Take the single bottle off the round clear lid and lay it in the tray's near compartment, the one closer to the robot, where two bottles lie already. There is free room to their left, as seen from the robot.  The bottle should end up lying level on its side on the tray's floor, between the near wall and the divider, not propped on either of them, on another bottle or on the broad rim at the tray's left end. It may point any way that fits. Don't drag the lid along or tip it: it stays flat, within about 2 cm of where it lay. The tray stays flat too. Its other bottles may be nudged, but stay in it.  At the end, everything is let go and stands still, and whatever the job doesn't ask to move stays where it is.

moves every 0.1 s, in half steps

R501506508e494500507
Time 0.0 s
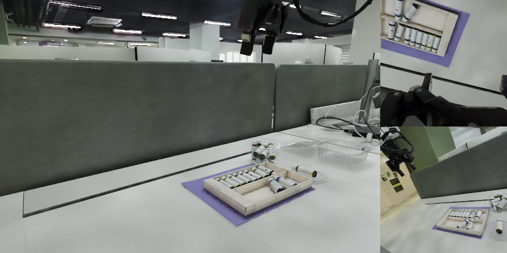C513 R533495376488597522432508427082e625407280

R509520533497502499500e481496523
R521544571494504496500e460494549
R538572616493506494500e437496583
R556602661491506493500e419500623
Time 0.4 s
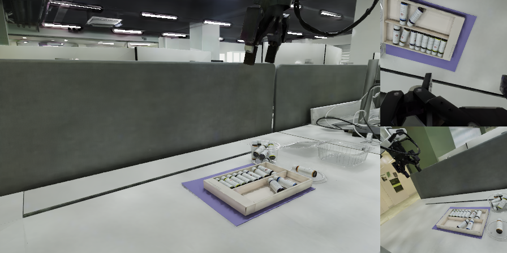C513 R537501384491598519430508429082e621406285

R578634691488508492500e410510659
R602662707484510492500e412526689
R574624656489506494500e434526649
R590638653489506494500e446542657
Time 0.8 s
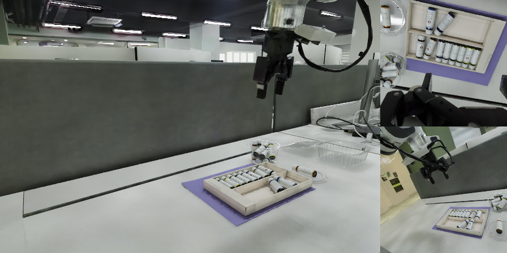C513 R553522409497599513426506434082e611409306

R610652645487506495500e465558664
R646678647486508497500e483574678
R612638613488506498500e493562639
R620648600489506500500e503574637
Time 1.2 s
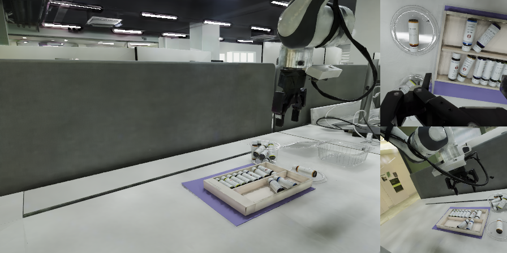C513 R575546426501600505422504437082e608417328

R615646582491504499500e514578626
R623646570492504501500e523582618
R618632559492504501500e527578601
R587598546e523562575
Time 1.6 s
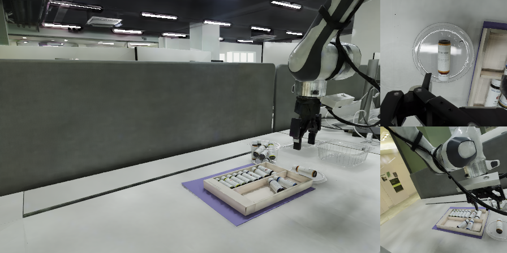C513 R594567433502600499420501440082e611426343

R542554534e512538545
R506518526
R490498517
R488490514
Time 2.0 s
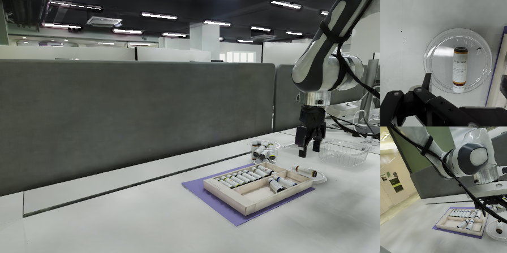C513 R598572436502600498420501441082e613431348

R489492511
R494494507
R497496503
hold
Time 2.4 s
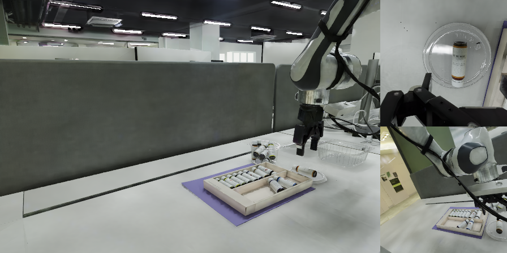C513 R597571437501600499420500440082e612431348

hold
hold
R501524502500502500472
R499546503500502500472
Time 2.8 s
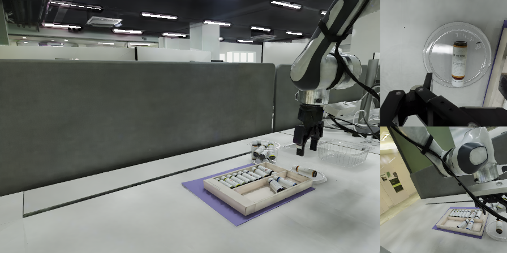C513 R597572437501600499420500440075e612431348

R498560505500502500475
R500554504500502500484
R499550507500502500493
R499542507
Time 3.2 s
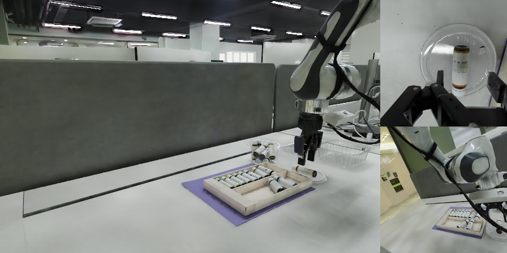C513 R597579437501600499420500440054e612434351

R499538509
R499534507
R499532507
R499530507
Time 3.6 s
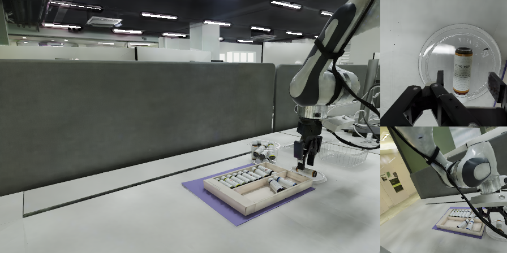C513 R597583437500600500420500440054e612437353

R499530507
R499528507
R499526507
R498520505
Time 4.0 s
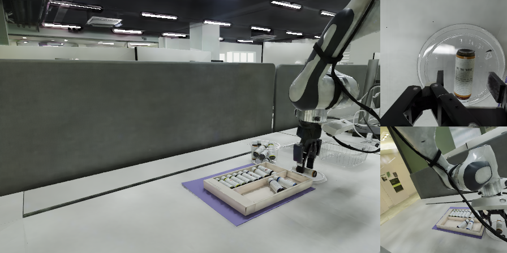C513 R597585437500600499420500440054e612439355

R498514505
R500510504
R500508504
R500508504
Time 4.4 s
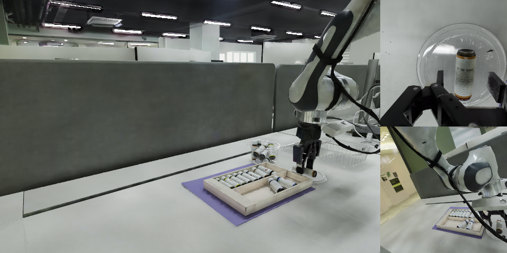C513 R597586437500600500420500440054e611439355

R500508504
R499506503
R501504502
hold
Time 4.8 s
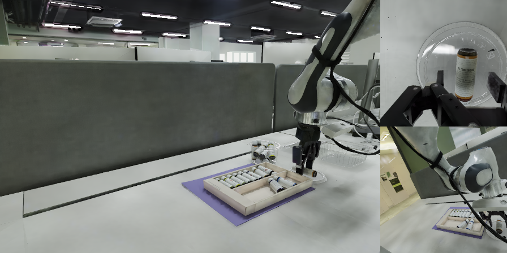C513 R597587438500600499420500440054e611440356

hold
hold
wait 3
R499498498499502498460
R499498498499500498460
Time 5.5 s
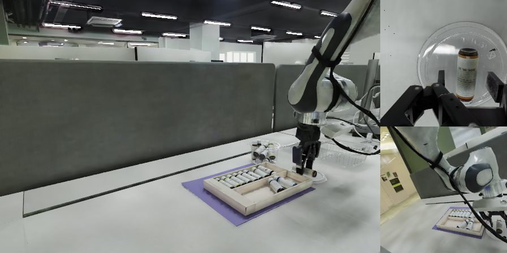C513 R597587438501600500419500441047e611440356

R499498498499500498460
R500498500500500500460
R502498499500500500466
R504498498500500500474
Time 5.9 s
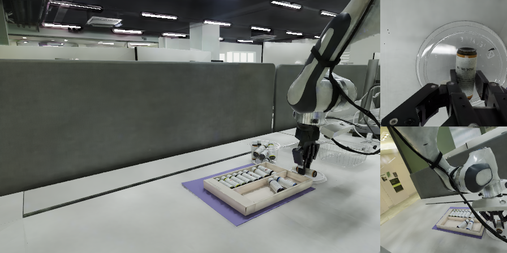C513 R597587438501600500419501441023e611440356

R504498498500500500477
R502498499500500500477
R502498499500500500477
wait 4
R499486498
R498474496
R492452490500512500490
R484432483498524501490
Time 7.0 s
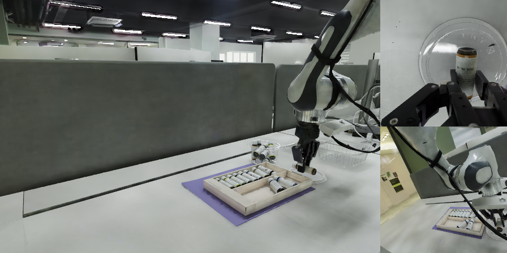C513 R596584439501600501418501443023e610439354

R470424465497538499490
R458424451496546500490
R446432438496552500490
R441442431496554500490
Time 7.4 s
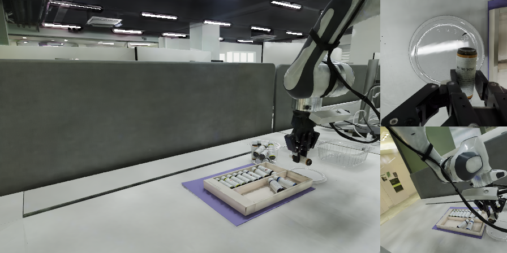C513 R590575437501600501407502464023e607433349

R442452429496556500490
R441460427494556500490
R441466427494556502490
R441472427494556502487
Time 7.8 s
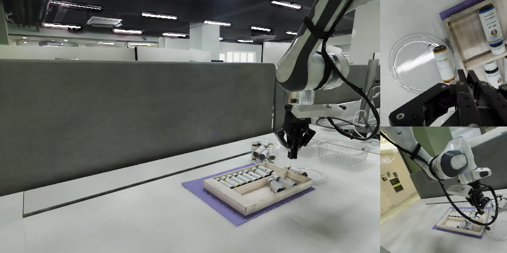C513 R581570429501600501400501491002e602428342

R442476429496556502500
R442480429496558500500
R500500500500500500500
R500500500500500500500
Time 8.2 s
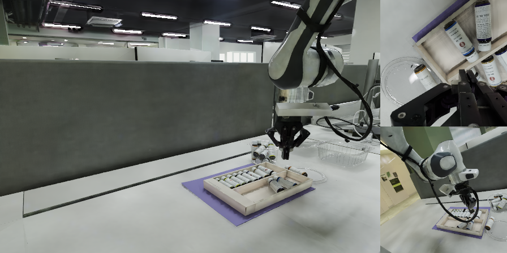C513 R574568424501600501401501510000e598425338

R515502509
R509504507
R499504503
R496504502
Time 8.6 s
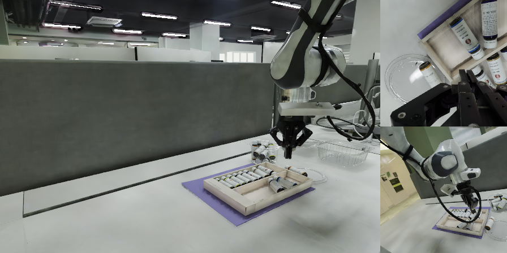C513 R576568424502600501401501510000e599425338

R496504502
R506504510498486501534
R515504520498476501534
R528506530498466501532
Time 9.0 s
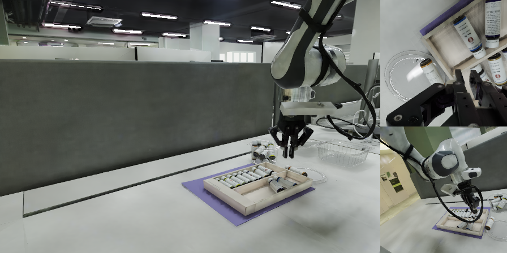C513 R577567426502600501400502504014e600426338

R535508537496460502524
R539512540496456502515
R536514539494456502507
R522514528494466500500
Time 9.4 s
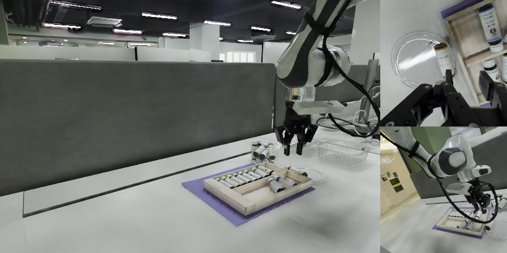C513 R583568431501600502401501485034e603427341

R518516523494468500500
R513516521496470500500
R512516519496472500500
R513516516495474498500
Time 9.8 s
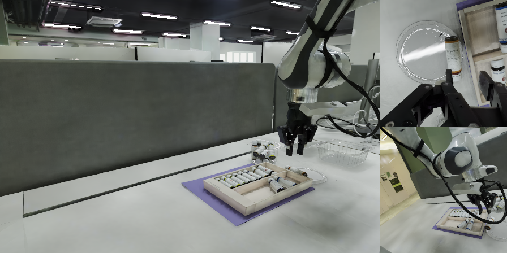C513 R586569434500600502404500472034e605429344

R512516512495476498500
R509518511495478498500
R508520510495478498500
R508522510495478498500
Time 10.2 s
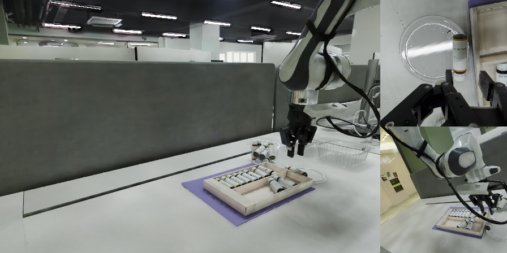C513 R587571436500600501407501463034e606430346

R505518507496484500500
R504514505496488500500
R501510502496492500500
R499506503496494500500
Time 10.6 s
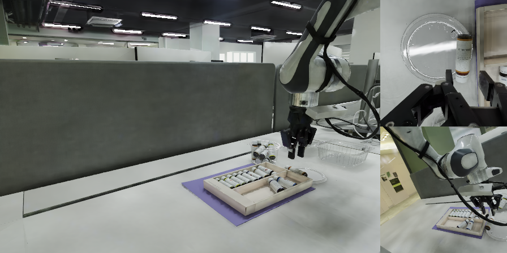C513 R588572436500600501409500459034e606431347

R498506501496496500500
R500504500496496500500
R500504500
R503504501
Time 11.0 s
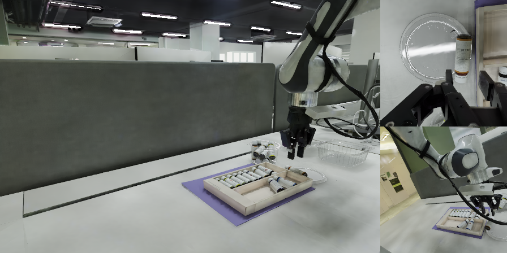C513 R588573436500600499409500458034e607432348

hold
hold
hold
hold
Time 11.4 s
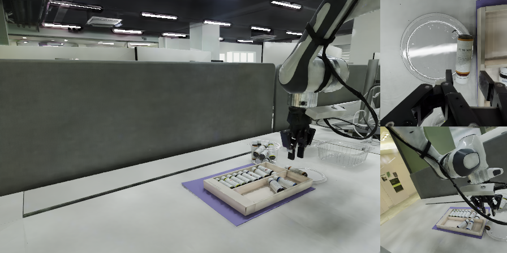C513 R588573437500600499409500458034e607433349

hold
R499520498501500497500
R498536496501502497500
R497540497
R496544502
R495540509
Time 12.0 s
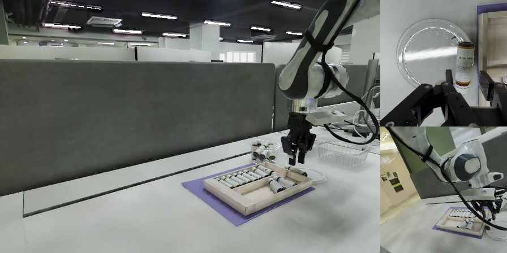C513 R588578435501600497410499457034e606435350

R494536511506504498500
R494530511506504498500
R494526511506504500500
R494524511506504500500
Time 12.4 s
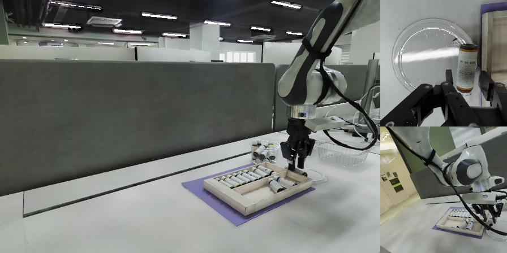C513 R588583435501600496410499457034e606437353

R494518511506504500500
R496518510506504500500
R496520510506504500500
R496518510506504500500
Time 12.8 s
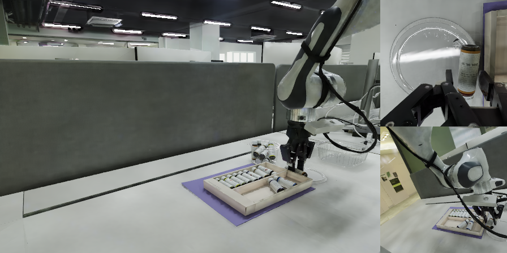C513 R588585435501600496410499457034e606439354

R496514510506504500500
R495508509506504500500
R495504509506504500500
R495502509506504500500
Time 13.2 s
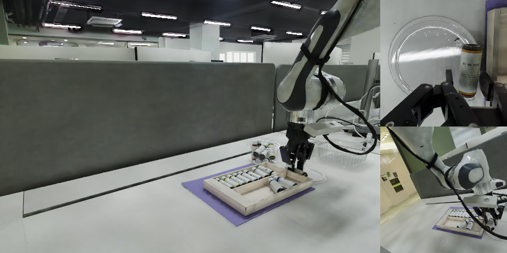C513 R588586436501600497410500457034e605440354

R496502506506504500500
R496502502
hold
R502502495
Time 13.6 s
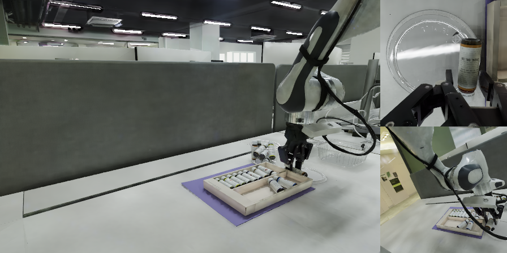C513 R587586437501600499409501458034e605440354

R504500494
R504500494
R502498495
R503498497
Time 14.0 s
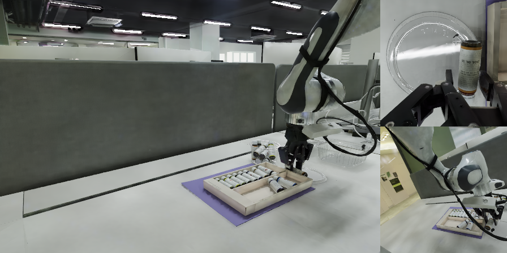C513 R587587436501600499409501459034e604440354

R501496497
R501496497
R500496500
R500496500
R500492500
R500490500
R500490500
R501492497
R501494497
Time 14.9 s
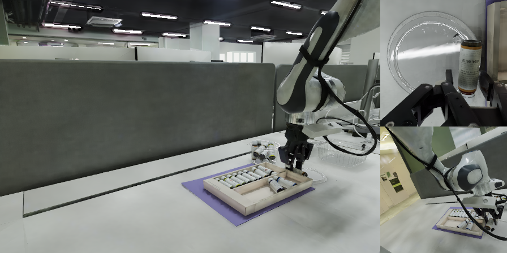C513 R587586437501600499409501459034e605440354

R501494497
R501494497
R501496497
R501498497
hold
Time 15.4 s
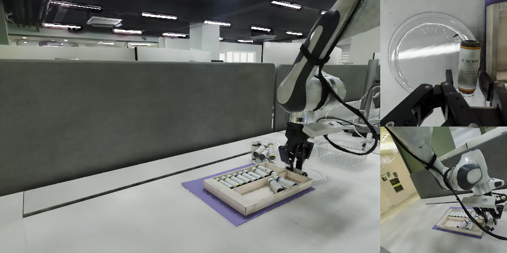C513 R587586436501600500409501459034e605439354

hold
hold
hold
R500500500497500499466
R500500500497500499466
